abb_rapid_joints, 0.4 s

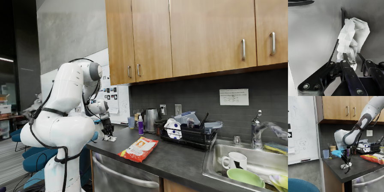R joints 36 21 2 -117 -20 129 134, 469 310 166, 5 -26 -96, 99 13 1, 25. Camera -175 -526 524, 82 57 -2, 57 -82 -6
MoveAbsJ [36.3,20.6,1.9,-117.0,-19.6,128.6,133.9], vmax, fine, tool0;
g_MoveTo 24.6;

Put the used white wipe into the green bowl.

MoveAbsJ [36.2,20.0,2.1,-118.0,-18.8,128.5,133.8], vmax, fine, tool0;
g_MoveTo 12.4;
